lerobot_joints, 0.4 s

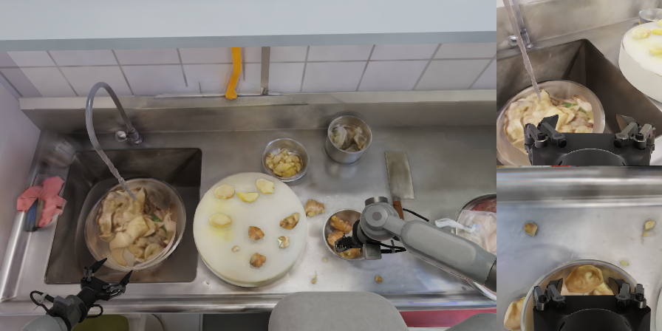R joints 35 22 -90 116 -25 35 -64, 350 -260 54, 0 0 -100, -1 100 0, 73. L joints 97 -67 -89 -115 -5 28 73, 290 456 135, 74 -30 -60, -39 -92 -2, 89. Camera 54 53 1255, 45 1 -89, 0 -100 -1
{"right_j1.pos": 35.0, "right_j2.pos": 22.3, "right_j3.pos": -90.0, "right_j4.pos": 116.4, "right_j5.pos": -25.3, "right_j6.pos": 35.0, "right_j7.pos": -63.7, "right_grip.pos": 82, "left_j1.pos": 97.3, "left_j2.pos": -67.2, "left_j3.pos": -89.0, "left_j4.pos": -115.1, "left_j5.pos": -4.8, "left_j6.pos": 28.3, "left_j7.pos": 72.7, "left_grip.pos": 100}

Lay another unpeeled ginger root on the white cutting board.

{"right_j1.pos": 35.6, "right_j2.pos": 22.8, "right_j3.pos": -91.4, "right_j4.pos": 116.2, "right_j5.pos": -25.7, "right_j6.pos": 34.7, "right_j7.pos": -63.1, "right_grip.pos": 77, "left_j1.pos": 97.3, "left_j2.pos": -67.2, "left_j3.pos": -89.0, "left_j4.pos": -115.1, "left_j5.pos": -4.8, "left_j6.pos": 28.3, "left_j7.pos": 72.7, "left_grip.pos": 100}
